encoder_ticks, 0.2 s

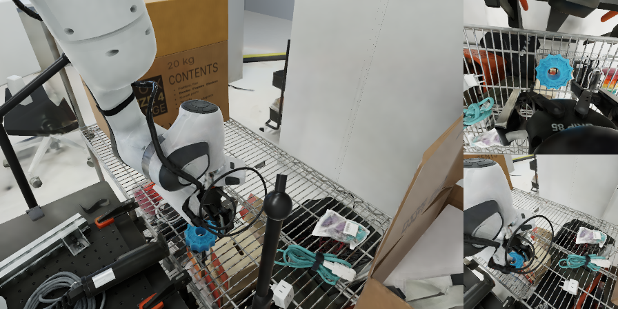R joints -14 32 9 -135 -21 166 7, 488 -13 29, -1 0 -100, -15 99 0, 88. Camera 253 -435 626, 47 64 -61, 81 -59 0
1885,2407,2153,506,1806,3941,2133,88

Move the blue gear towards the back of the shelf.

1897,2413,2129,473,1788,3988,2145,88
